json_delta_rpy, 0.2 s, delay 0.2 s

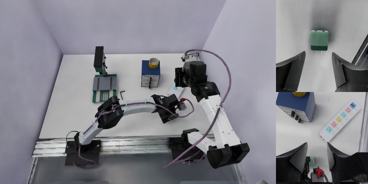R 292 -254 277, 80 14 -58, 17 -98 1, 46. L 167 -196 49, 13 -46 -88, -96 -27 0, 64. Camera -184 -2 954, 51 -2 -86, -3 -100 1

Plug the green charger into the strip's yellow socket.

{"right": {"grip": 0.53}, "left": {"position": {"x": 0.7, "y": -2.1, "z": -3.5}, "rotation": {"roll": 0.0, "pitch": 0.0, "yaw": -0.3}, "grip": 0.75}}
